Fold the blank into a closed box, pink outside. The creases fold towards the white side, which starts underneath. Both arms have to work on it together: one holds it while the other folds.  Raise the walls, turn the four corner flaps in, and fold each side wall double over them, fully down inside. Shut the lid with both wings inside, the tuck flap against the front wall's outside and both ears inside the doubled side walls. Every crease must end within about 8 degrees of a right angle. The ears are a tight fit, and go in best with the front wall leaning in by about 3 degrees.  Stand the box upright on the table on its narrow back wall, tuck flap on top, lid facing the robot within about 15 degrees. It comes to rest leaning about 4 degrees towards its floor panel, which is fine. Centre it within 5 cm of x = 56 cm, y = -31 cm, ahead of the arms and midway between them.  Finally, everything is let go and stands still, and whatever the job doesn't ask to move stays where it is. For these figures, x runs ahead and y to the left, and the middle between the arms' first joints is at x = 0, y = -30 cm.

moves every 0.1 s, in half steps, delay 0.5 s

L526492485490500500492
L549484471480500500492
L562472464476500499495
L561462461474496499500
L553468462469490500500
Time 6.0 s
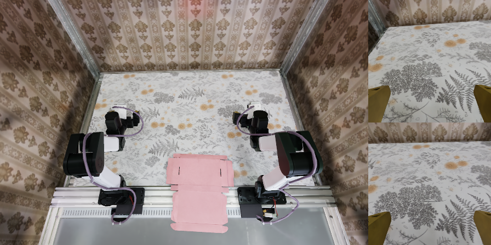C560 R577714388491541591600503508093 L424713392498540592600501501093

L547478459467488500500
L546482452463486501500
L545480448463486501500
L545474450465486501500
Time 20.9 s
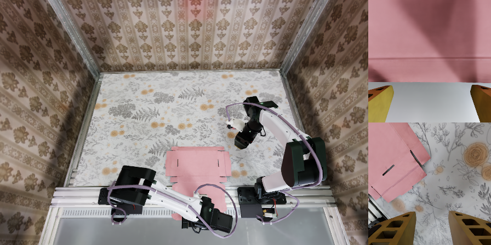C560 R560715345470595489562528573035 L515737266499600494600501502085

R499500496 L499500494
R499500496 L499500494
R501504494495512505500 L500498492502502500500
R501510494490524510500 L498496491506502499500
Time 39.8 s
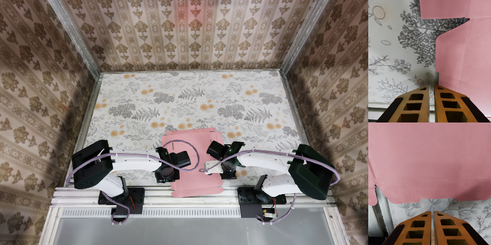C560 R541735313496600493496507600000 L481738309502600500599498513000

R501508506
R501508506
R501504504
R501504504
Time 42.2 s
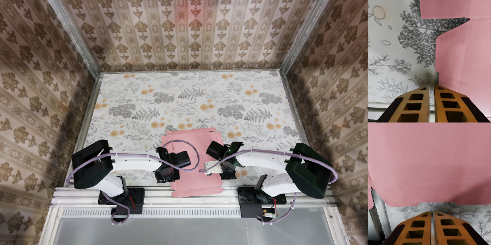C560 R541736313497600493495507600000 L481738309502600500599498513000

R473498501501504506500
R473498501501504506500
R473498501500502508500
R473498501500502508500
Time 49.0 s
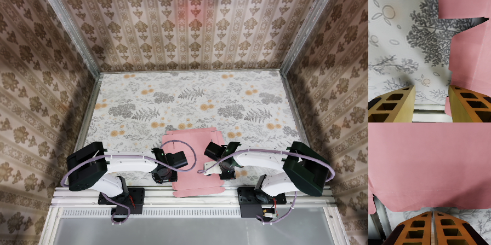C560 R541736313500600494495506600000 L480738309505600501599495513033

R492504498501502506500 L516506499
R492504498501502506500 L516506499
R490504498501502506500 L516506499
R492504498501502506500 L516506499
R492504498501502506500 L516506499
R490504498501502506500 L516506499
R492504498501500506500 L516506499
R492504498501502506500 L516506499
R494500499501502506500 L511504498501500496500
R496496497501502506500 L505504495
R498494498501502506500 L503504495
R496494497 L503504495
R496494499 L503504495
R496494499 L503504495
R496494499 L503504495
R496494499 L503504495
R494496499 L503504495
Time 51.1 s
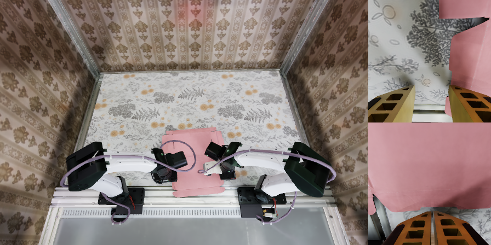C560 R541736313498600494495506600000 L480738309505600501599495513034

R491498496 L503504495
R489498496 L503504495
R488498498 L503504495
R486498497 L503504495
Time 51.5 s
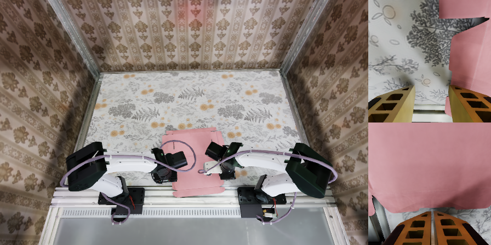C560 R541735313497600495496505600000 L480738309505600501599495513034

R484498497 L503504495
R482498498 L503504495
R482498498 L503504495
R484498499 L503504495
R484496499 L503504495
R484496501 L503504495
R484496501 L503504495
R485496501 L503504495
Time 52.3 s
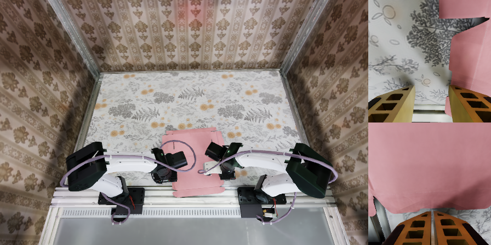C560 R540735313497600495496505600000 L480738309505600501599495513034

R486496499 L503504495
R490498500 L503504495
R494500499 L503504495
L503504495
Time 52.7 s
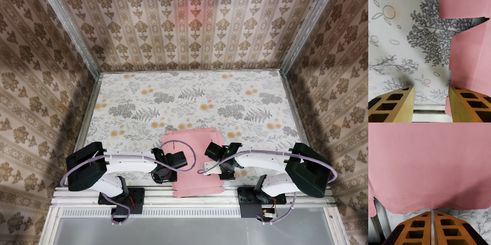C560 R540735313498600495496505600000 L480738309505600501599495513034

R506502499 L503504495
R506502501 L503504495
R506502501 L503504495
R506502501 L503504495
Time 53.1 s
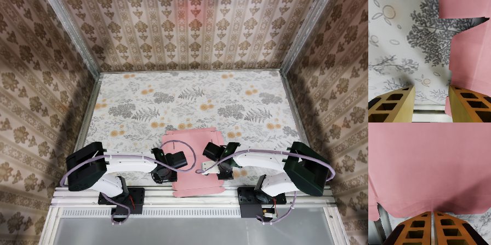C560 R538735313496600495496505600000 L480738309505600501599495513034

R504502499 L503504495
R504502499 L503504495
R504500499 L503504495
R504500499 L503504495
R498502498 L503504495
R494502499 L503504495
R494504499 L503504495
R494506499 L503504495
R494508501 L503504495
R494510499 L503504495
R496510499 L505504495
R498510498 L505504495
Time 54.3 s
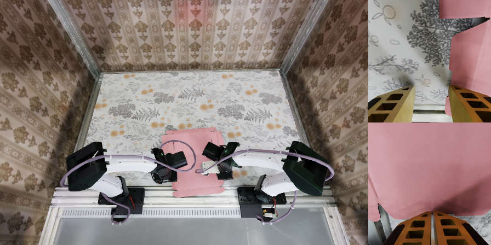C560 R538735313496600494496506600000 L480738309505600501599495513034

R498510498 L507504495498500498508
R498510498 L509504496498500498508
R498510498 L511504496499500496509
R498510498 L517504495499500494506
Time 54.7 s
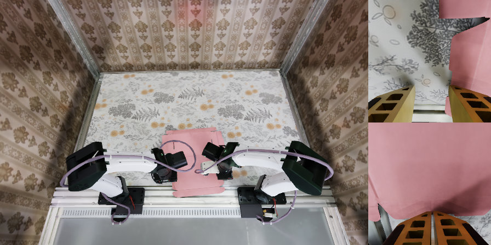C560 R538735313497600494496505600000 L480738309505600501599495513034

R498510498 L519504496499500494508
R498510498 L523504497499500494505
R498510498 L525504497500500492500
R498510498 L527504497500500492500
R498510498 L527504497500500492500
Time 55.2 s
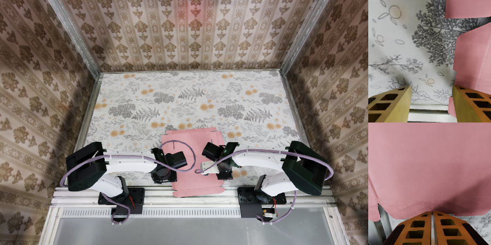C560 R538735313497600494496505600000 L478738309503600501599497513045

R498510498 L527504497500500492500
R498510498 L527504497500500492500
R498510498 L527504497500500492500
R498510498 L527504497500500492500
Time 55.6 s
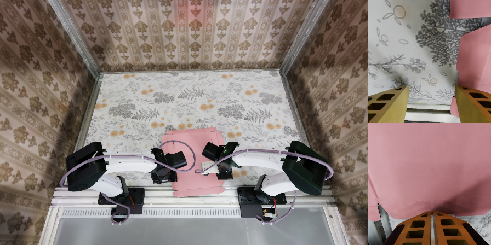C560 R538735313497600494496505600000 L478738309502600501599497513049

R498510498 L527504497500500492500
R498510498 L527504497500500492500
R498510498 L527504497500500492500
R498510498 L527504497500500492500
R498510498 L527504497500500492500
R498510498 L527504497500500492500
R498510498 L527504497500500492500
R498510498 L527504497500500492500
R498510498 L509500496500500490492
R498510498 L491498494500500490492
R498510498 L489486494501500486495
R498510498 L487474495499502485500
R498510498 L490464498499502485500
R498510498 L494458499501502484500
R498510498 L483466521501502476500
R498510498 L472478547500502467500
R498510498 L470484569502504460500
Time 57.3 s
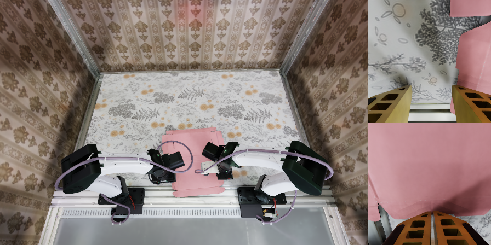C560 R538735313497600494496505600000 L477737308509600502599491513041

R498510498 L487482575506512450500
R498510498 L505476575512520443500
R498510498 L516472571515522444500
R498510498 L524470554516524452500
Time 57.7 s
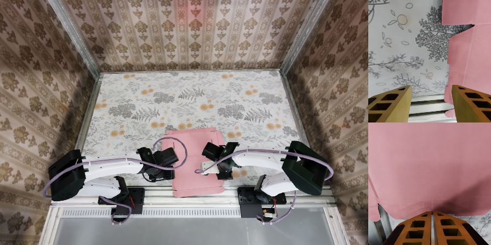C560 R538735313497600494496505600000 L475732313521598503596479517041

R498510498 L525472546515524458500
R498510498 L523476539513520464500
R498510498 L519476538513514466500
R498510498 L519474537514512470500
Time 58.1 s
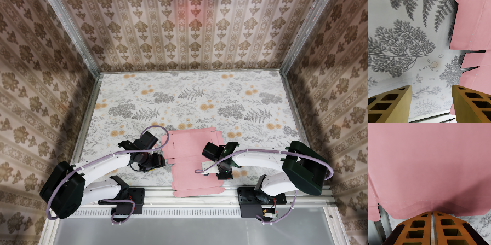C560 R538735313497600494496505600000 L468732325540591504589460523041

R498510498 L518476532511512474500
R498510498 L516478530511510476500
R498510498 L517476526510510480500
R498510498 L520478524511508484500
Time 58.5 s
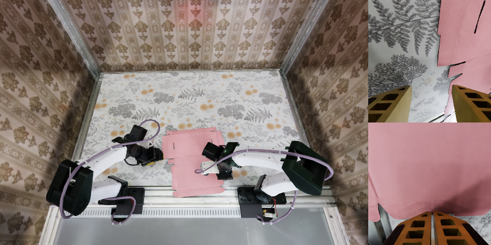C560 R538735313497600494496505600000 L469731331554584504582446518041

R498510498 L518482520511508486500
R498510498 L516486520511506488500
R498510498 L514490519510504490500
R498510498 L515488515508504491500
